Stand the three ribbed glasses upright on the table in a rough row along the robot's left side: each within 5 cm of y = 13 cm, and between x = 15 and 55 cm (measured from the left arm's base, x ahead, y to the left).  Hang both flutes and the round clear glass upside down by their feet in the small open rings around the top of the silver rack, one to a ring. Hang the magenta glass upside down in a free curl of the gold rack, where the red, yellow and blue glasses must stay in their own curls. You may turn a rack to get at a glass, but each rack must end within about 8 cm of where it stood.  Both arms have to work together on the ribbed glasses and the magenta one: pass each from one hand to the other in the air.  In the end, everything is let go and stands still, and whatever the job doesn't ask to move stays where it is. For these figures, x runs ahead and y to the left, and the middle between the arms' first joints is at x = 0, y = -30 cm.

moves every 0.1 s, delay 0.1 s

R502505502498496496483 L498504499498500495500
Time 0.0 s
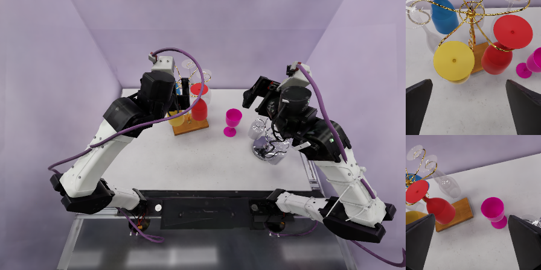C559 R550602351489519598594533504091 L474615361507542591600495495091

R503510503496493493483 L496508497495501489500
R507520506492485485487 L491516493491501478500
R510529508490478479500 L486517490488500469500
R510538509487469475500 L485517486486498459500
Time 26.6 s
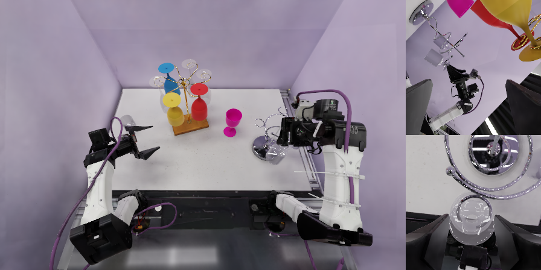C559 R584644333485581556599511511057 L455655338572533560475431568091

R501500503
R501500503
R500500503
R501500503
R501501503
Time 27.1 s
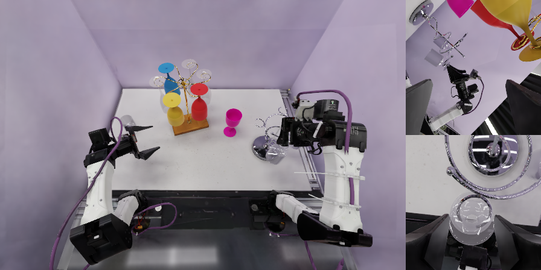C559 R584643333485581557599511511057 L455655338572533560475431568091

R500501502
hold
hold
R500502500
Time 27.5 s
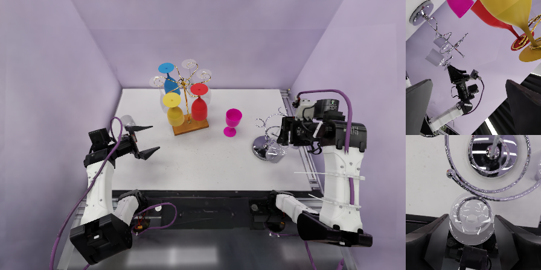C559 R584643334485580558599511511057 L455655338572534560475431568091

R500502500
R499503496 L499502499498498499500
R498504493 L498505498496497499500
R497504489 L497506497494495499500
R495504485 L497508496493494498500
R493502481 L498507496493495498500
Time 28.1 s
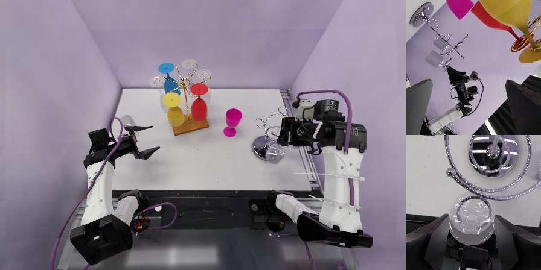C559 R584643333485580558599511510057 L455656339571535561475431568091

R492502478 L498507496494496498500
R486502476498500502490 L498506497494497498500
R481503475496501504490 L498505497495498498500
R467501479493503511490 L499504497495498497500
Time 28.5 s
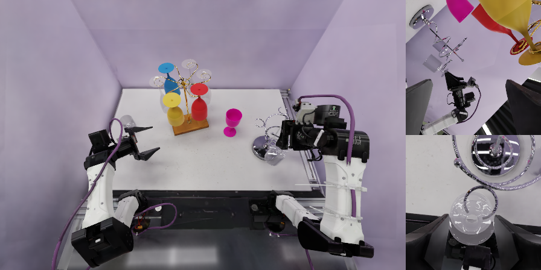C559 R580642329484578561599512511057 L454657338570536562473433569091

R457499483491506516490 L499504498496498498500
R440498493489510522490 L500503498497499498500
R430496502488514527490 L500502498
R423498514488519529490
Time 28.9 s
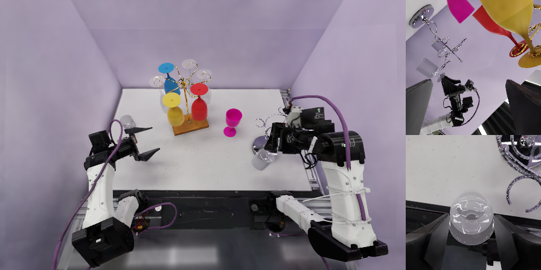C559 R567642325473579555596526510057 L454657338569537562471435570091

R421499525489524529490
R419501534490526528490
R418505537490527527490
R418506538491528527490
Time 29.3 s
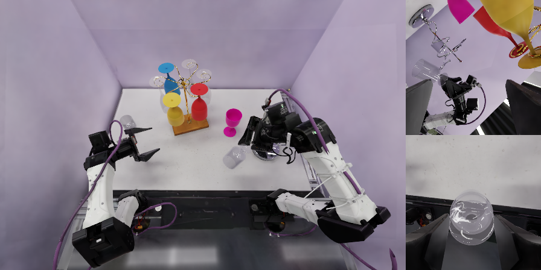C559 R543644330461579548587548492057 L454658338569537562471436571091

R418506538491528526490
R416506538492528526490
R415506538492527526490
R415505535492526525490
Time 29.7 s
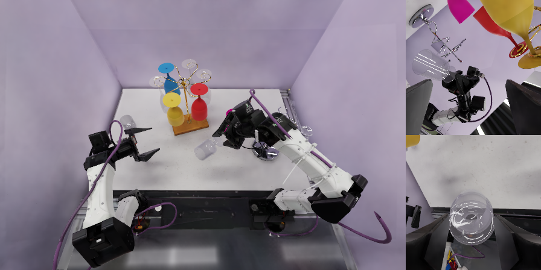C559 R518650338457576548572561467057 L454658338569537562471436571091

R415503533492526526490
R420498528493523524490
R425490523495520524490
R441483517498515521490
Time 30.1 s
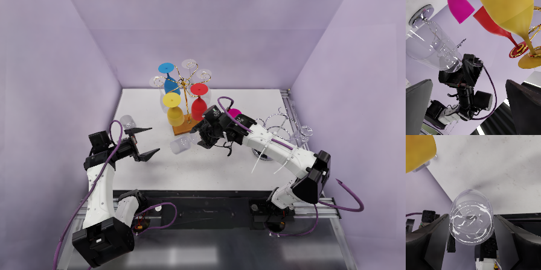C559 R494659344455576548553565446057 L454658337569537562471436571091

R454481512499512518490
R472480509501508513490
R484480507502505509490
R491481506503503506490
